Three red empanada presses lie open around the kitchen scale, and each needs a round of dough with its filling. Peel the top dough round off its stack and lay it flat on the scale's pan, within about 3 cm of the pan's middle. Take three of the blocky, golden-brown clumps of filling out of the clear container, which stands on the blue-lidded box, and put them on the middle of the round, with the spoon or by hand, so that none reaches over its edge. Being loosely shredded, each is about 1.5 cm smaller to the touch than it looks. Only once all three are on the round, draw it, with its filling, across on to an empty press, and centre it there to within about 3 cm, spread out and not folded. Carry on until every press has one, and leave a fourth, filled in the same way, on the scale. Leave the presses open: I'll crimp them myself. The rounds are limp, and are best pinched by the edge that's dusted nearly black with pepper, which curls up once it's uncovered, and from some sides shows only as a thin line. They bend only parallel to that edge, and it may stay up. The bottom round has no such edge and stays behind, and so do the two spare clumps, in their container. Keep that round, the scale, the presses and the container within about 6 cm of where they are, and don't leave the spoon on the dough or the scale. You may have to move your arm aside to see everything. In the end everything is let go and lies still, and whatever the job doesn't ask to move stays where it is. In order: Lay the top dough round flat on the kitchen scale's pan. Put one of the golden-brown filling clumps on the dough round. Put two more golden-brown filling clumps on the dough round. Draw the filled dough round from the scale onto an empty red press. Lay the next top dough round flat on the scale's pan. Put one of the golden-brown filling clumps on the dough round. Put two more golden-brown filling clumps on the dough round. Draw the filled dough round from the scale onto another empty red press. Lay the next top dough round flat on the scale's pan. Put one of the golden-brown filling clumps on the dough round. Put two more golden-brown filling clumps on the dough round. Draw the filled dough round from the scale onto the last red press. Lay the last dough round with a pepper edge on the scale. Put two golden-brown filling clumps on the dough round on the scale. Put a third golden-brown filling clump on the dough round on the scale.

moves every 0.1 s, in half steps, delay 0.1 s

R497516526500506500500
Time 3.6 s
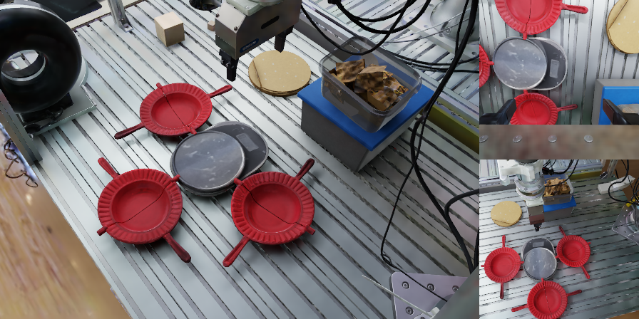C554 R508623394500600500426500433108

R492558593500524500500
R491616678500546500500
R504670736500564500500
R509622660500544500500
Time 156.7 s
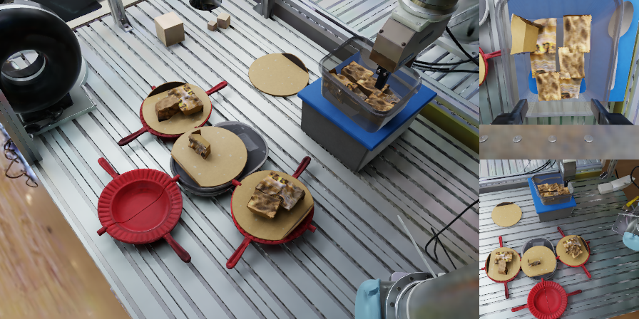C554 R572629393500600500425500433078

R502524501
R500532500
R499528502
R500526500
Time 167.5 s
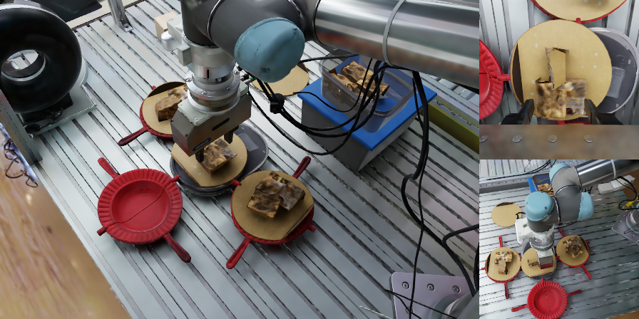C554 R488660373501600500423500436056

R450456479502500501481
R479482492
hold
hold
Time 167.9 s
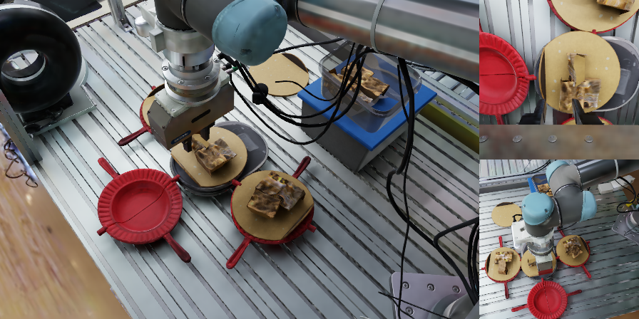C554 R481653370500600500423500436031

hold
R492508498
R485516494
R481520493
R482522491
R481522493
R481520493
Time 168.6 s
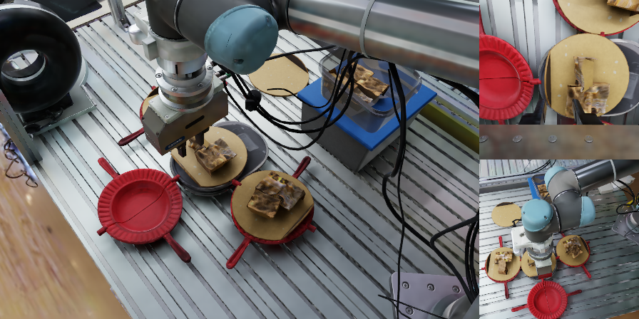C554 R478656369500600500423500436031

R485522494
R485526494
R487526494
R491526495
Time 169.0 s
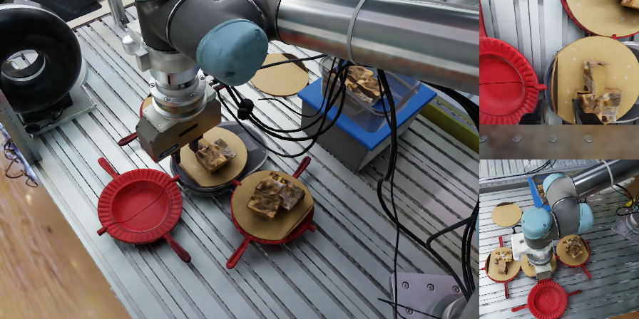C554 R475661368500600500423500436031

R495528496
R499528498
R499530498
R501530498
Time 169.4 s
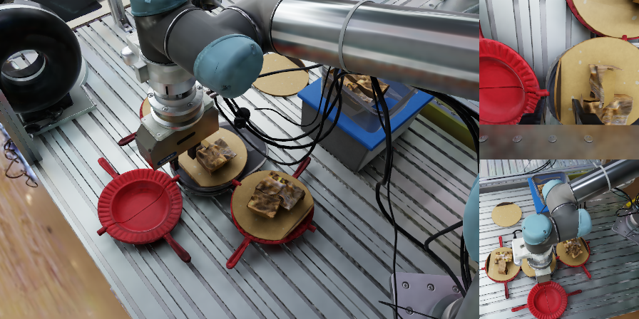C554 R474665368500600500423500436031

R501528498
R501520498
R498516499
R498510499498500499468
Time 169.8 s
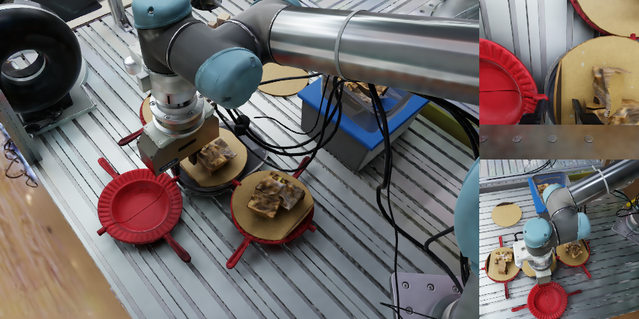C554 R474670368500600500423500436031

R500506500498500499468
R501500498498500499483
hold
hold
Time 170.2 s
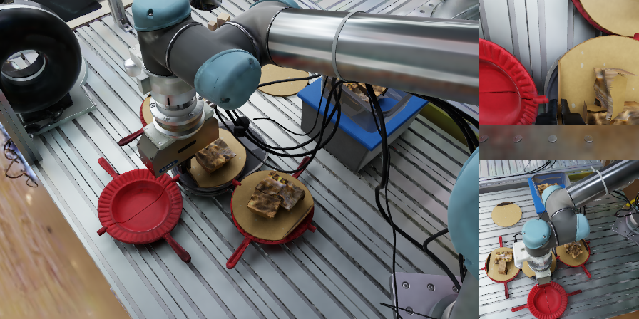C554 R474671368501600500423500436002

hold
R490496493
R481492486
R480492482
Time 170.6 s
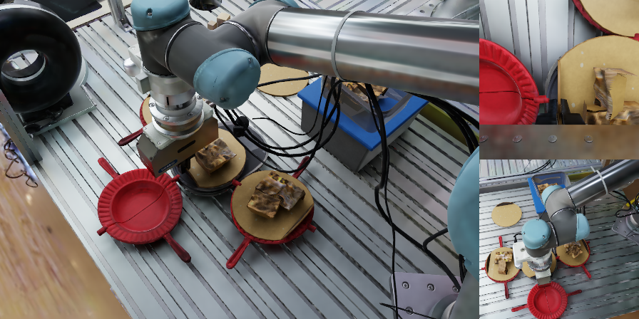C554 R473670367501600500423500436002

R480494482
R479494479
R478494481
R481496480
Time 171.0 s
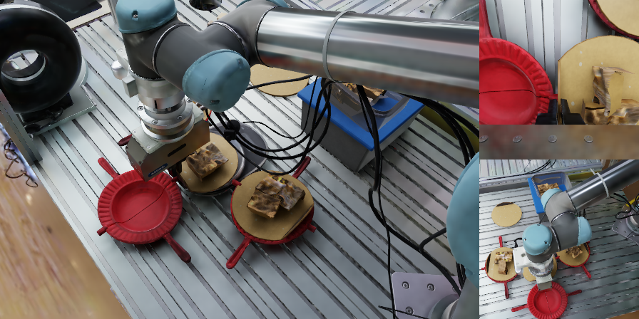C554 R469669364501600500423500436002

R479498479
R478498481
R478498481500498500498
R479500479
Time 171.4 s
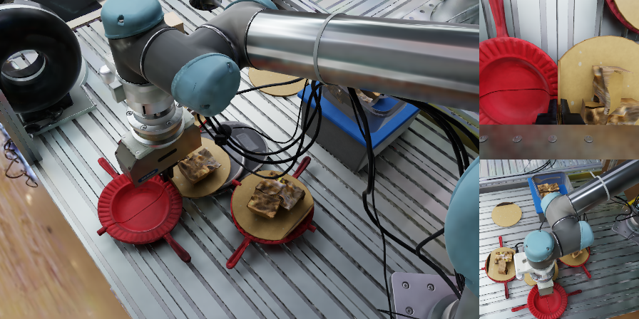C554 R466668361501600500423500436002

R479500479
R478500481
R476500481
R480500482
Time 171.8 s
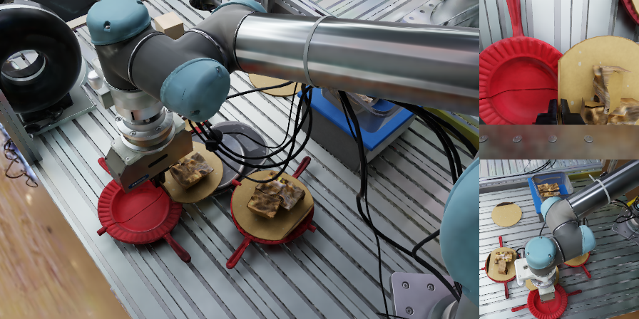C554 R462668357500600500424500435002

R481500480
R479500479
R479502479
R478502481
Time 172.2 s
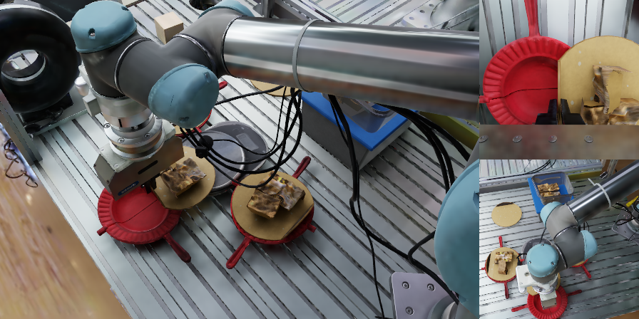C554 R458668354500600500424500435002

R479500479
R478500481
R479500479
R477500479
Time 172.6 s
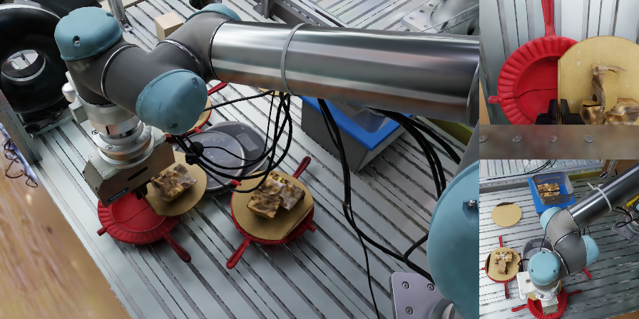C554 R454668351500600500424500435002

R481500480
R480500482
R479502479
R479500479
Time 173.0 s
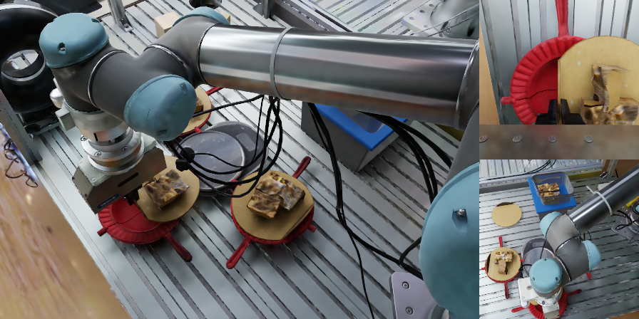C554 R451668348500600500424500435002

R479504479
R478504481
R480506482
R483506485
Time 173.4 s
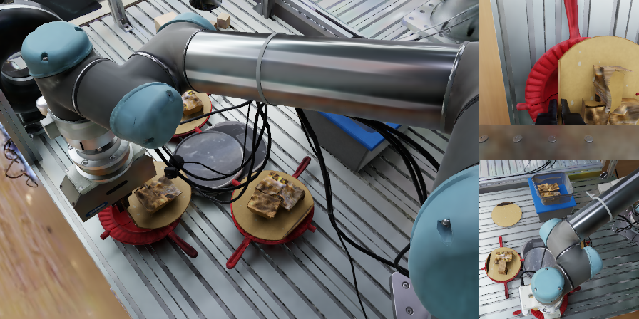C554 R447669344501600500424500435002

R483508485
R482510484
R482512482
R489508488500498500528
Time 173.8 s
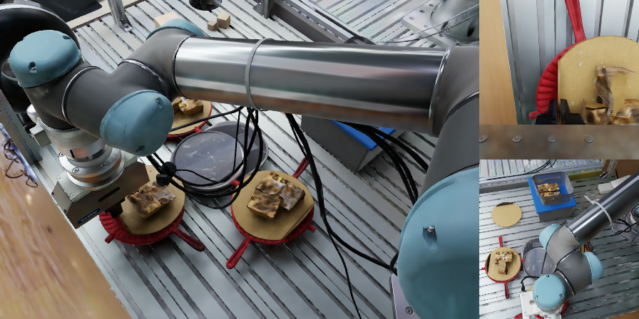C554 R444671342501600500424500435002

R493504494500498500528
R498500499500498500518
hold
hold
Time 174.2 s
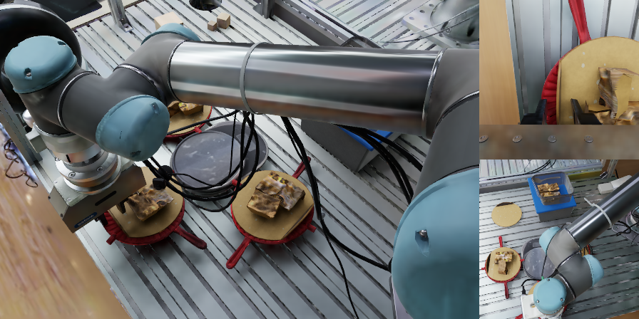C554 R443671341501600500424500435028

hold
hold
R502472501
R503446503
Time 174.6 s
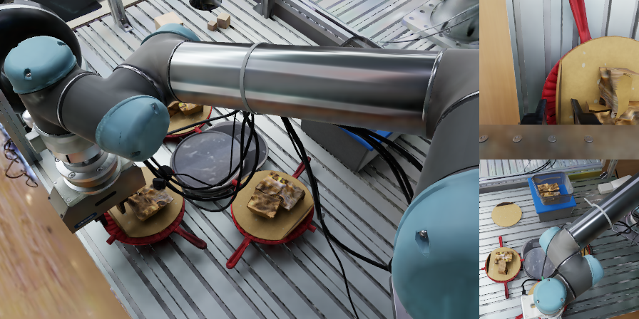C554 R443671341501600499424500435028

R513422518501500502515
R524418534501502502515
R538422548500502500508
R543430554
